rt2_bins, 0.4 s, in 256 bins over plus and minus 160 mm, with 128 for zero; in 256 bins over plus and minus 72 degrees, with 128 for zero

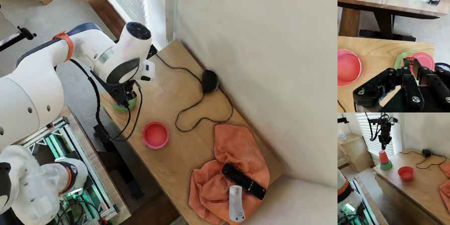R 358 138 193, -44 -7 -90, -15 99 -1, 14. Camera 408 -140 1065, 9 14 -99, 85 -53 0

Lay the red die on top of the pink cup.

0 126 137 129 128 128 128 255
